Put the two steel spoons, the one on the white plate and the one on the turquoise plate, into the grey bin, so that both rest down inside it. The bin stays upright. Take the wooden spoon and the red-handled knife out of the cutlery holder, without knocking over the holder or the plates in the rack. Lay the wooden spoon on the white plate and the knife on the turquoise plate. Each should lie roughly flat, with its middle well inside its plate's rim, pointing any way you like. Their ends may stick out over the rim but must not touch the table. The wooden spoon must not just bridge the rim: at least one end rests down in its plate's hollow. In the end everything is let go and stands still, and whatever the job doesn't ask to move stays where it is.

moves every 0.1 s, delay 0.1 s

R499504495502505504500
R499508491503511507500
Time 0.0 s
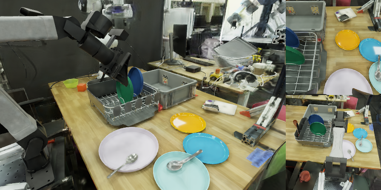C526 R478557395559568543558500419074

R498516482506521514495
R496524475508529520495
R493534467511538526494
R488543462512544530500
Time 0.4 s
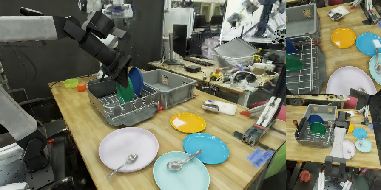C526 R481557390562570537538514409069

R484550460512549533493
R481553459512551534500
R481551459512553533494
R481551459512554532500
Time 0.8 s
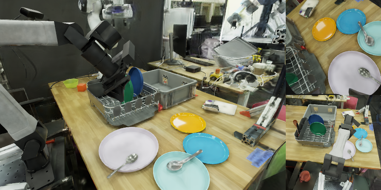C526 R480566381557579523495531405060

R481551460512555531493
R481552461511556530500
R481552462510557529493
R481552462510557528500
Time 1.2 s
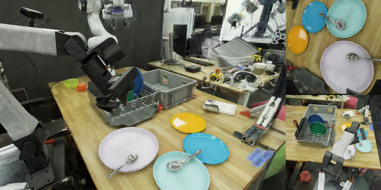C526 R479575369546588508442537428051

R480551462509558527494
R480550462508558526500
R480549463507559525494
R479548463506559524500
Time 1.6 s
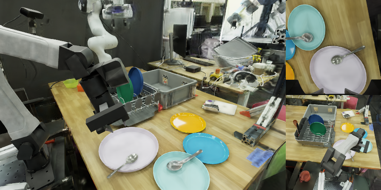C526 R478586358530595498407528474043

R479545465504556523494
R479542468503553522500
R480536474502543519500
R479532479501536517500
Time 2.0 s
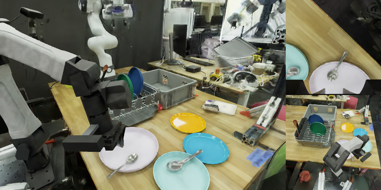C526 R477595347512599493405514526036

R479527485500527515500
R478524489500521514500
R478522491500516513500
R477521492500513513500
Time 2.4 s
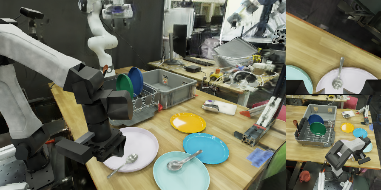C526 R477598343505600492414509551036

R478520494500509512500
R478519496500506512500
R478518497500504512500
R478518498500504512500
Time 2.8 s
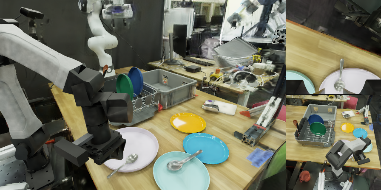C526 R477599342504600493417508555036

R478517498500504511500
R478517498499503511500
R480514498499503510500
R487508498499502507500
